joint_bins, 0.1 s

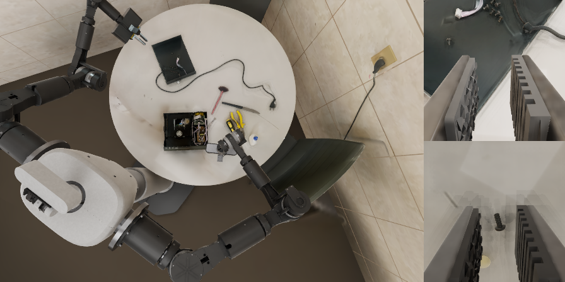R joints -17 62 -9 -94 73 75 -140, 405 -270 33, -1 0 -100, -49 87 0, 15. L joints -131 -89 78 -71 -41 111 80, 629 368 139, 5 -71 -71, -100 -7 -1, 15. Camera 298 -293 1338, 10 7 -99, 58 -81 0

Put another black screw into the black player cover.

128 128 128 128 128 128 128 45 128 128 128 128 128 128 128 47
